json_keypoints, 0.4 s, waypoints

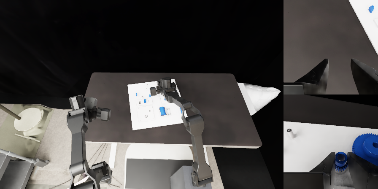R 603 -68 46, 78 23 -59, 28 -96 0, 13. L 309 301 209, 66 -10 -75, -14 -99 0, 27. Camera -95 24 945, 57 4 -82, 3 -100 -3
{"right": {"points": [510.2, -95.9, 116.2, 598.8, -52.8, 45.8, 608.0, -84.0, 45.9]}, "left": {"points": [230.2, 312.4, 298.4, 305.9, 277.9, 208.8, 312.4, 324.0, 208.6]}}

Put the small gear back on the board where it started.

{"right": {"points": [509.7, -96.5, 107.0, 598.7, -55.5, 36.1, 606.7, -83.2, 36.1]}, "left": {"points": [230.3, 312.4, 298.5, 305.9, 278.0, 208.9, 312.4, 324.1, 208.7]}}
